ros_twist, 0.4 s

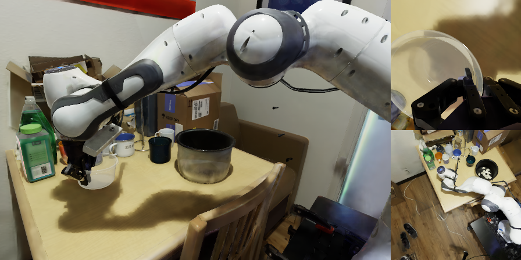R 737 280 69, 12 -10 -99, -51 85 -15, 8. Camera 112 493 456, 62 -72 -33, -74 -67 6

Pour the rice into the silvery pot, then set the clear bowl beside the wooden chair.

twist: {linear: {x: -0.004, y: -0.001, z: -0.006}, angular: {x: 0.00, y: 0.00, z: 0.00}}
gripper: {position: 0.000}
